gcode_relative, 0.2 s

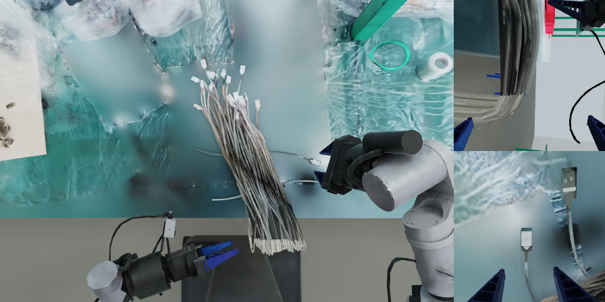R 305 -199 55, 6 16 -99, -96 30 -1, 44. L 110 11 45, 34 -93 -15, 5 -14 99, 103. Camera 299 2 851, 4 2 -100, -1 -100 -2

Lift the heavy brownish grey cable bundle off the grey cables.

T1 G91 G1 X1.3 Y0.4 Z-3.2 A0.4 B0.0 C-0.7 S43.7
T2 G91 G1 X5.6 Y-26.9 Z-7.0 A0.4 B0.2 C0.7 S103.4
